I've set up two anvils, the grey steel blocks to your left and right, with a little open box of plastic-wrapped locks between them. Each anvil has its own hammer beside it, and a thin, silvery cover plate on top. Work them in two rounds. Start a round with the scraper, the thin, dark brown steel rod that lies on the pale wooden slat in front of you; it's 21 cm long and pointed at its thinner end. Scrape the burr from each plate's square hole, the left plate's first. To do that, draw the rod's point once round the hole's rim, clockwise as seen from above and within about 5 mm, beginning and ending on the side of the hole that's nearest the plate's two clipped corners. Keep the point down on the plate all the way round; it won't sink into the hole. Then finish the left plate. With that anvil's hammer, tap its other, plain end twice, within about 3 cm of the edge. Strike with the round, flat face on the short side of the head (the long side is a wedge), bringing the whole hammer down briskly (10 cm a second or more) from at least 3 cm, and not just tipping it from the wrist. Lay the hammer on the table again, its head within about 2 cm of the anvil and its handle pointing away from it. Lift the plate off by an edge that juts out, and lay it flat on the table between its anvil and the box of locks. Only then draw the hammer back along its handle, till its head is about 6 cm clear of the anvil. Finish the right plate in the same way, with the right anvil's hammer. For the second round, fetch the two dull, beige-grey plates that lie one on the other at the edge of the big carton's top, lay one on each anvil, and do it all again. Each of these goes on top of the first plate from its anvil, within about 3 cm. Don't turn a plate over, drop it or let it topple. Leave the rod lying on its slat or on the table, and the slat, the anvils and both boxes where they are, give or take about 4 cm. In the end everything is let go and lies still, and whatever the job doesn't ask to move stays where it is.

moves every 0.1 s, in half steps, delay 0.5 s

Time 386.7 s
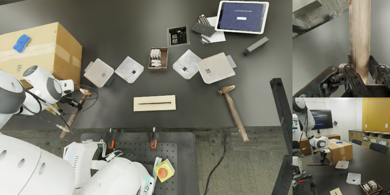C570 R356715307506598480410514541030e400559265

R494528581514496503490
R492520572514496503490
R489514565514496503490
R487508559512496503490
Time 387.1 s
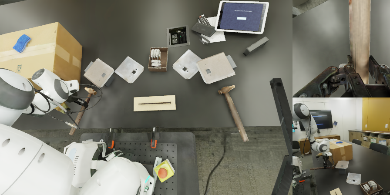C570 R358726314508598483410514540030e396568269

R487504552512494503490
R490502549512494503490
R490500549512496503490
R491500549512496501490
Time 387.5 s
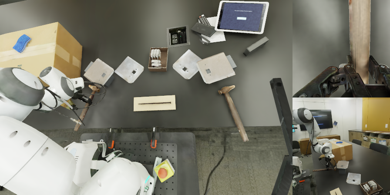C570 R359731319508598484410514541030e396573272

R491500549512496501490
R491498545512496501490
R492494541510496502490
R490492539510496502490
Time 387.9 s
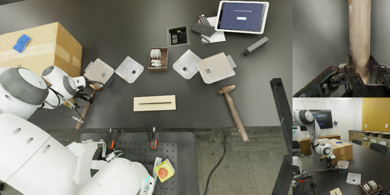C570 R359733322507598484409513540030e396576274

R490488539510496502490
R489488536510496502490
R487488534510496501490
R491488529510496501490
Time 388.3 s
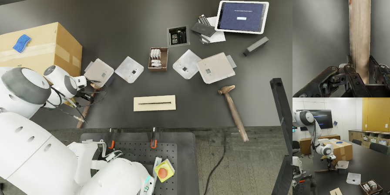C570 R360734323507599485410513541030e396577274

R495492521508498500490
R499496510
hold
hold
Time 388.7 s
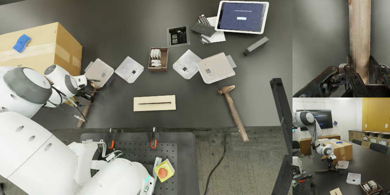C570 R359734326507599486409512540030e396578275

hold
R501500496
hold
hold
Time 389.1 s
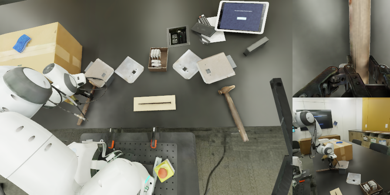C570 R358733328506599489408510539030e396578275

R503500497
hold
hold
hold
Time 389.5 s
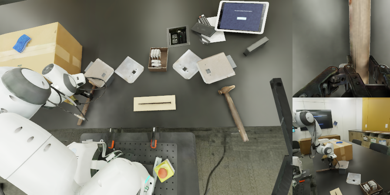C570 R358733328507599490408510539030e396578274

hold
hold
R500508502
R501518504
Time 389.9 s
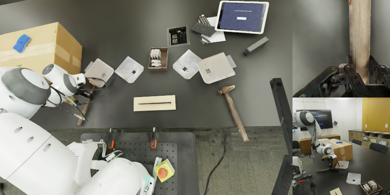C570 R359733328507599490409511539030e396578274

R501522504
R501524504
R499520506500500502524
R496514507500500502524
R494510509500500502524
R496510507498500501517
R497510505498500501508
R499512504
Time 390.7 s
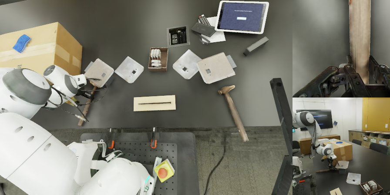C570 R359735327507599490409511540034e395579274

R500512502
R500512500
R500512500
R499508498
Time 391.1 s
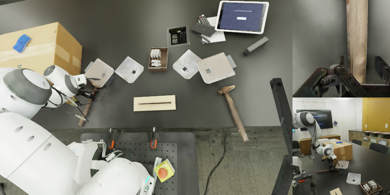C570 R359735328507599490409510540055e395579275

R497504497
R497500497
R494460499498500500492
R494420500498500501492
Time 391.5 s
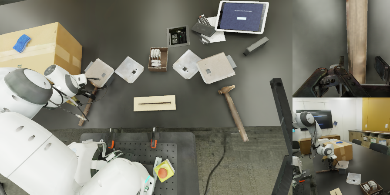C570 R359736328507599490409510540055e395580275

R494402499494514509494
R497392495488526515500
R508404485482538520500
R520418480479544524500
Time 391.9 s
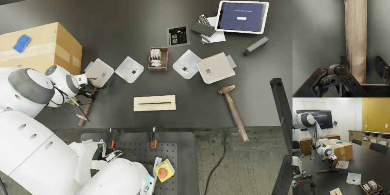C570 R358737328506599489409510540053e396580275

R527432476478546523500
R527438474478544523500
R527440474476544521500
R528440472477544519500
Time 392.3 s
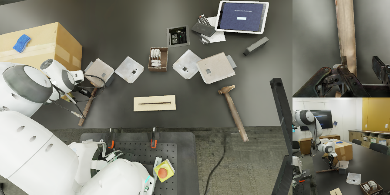C570 R355725331499599486413506549046e401574276

R530440473477544519500
R532442473477546519500
R534444472475546518500
R536446472475544516500
